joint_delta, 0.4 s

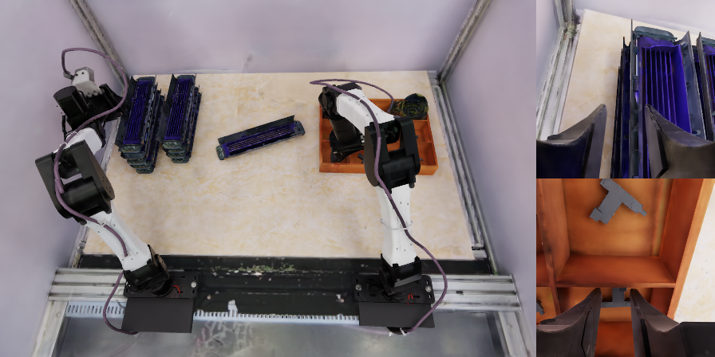R joints 18 129 105 -74 19 108, 400 -199 33, -4 -33 -94, -100 -2 5, 27. L joints 28 109 72 18 28 -6, 515 483 163, 95 -2 -30, 6 -97 25, 36. Camera -184 -40 956, 48 6 -88, 3 -100 -6

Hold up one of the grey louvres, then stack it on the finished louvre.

R508514486519503504499 L497518470547504501501
